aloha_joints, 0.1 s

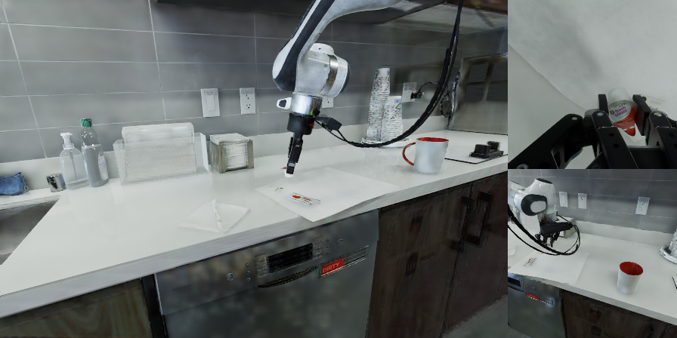R joints -3 23 4 -109 17 138 -74, 657 38 55, 10 19 -98, -89 46 0, 29. Camera 9 390 270, 90 -32 -28, -35 -94 -4
[-0.056, 0.395, 0.068, -1.895, 0.291, 2.412, -1.300, 0.34]

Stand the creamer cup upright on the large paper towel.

[-0.100, 0.380, 0.080, -1.932, 0.335, 2.427, -1.377, 0.34]
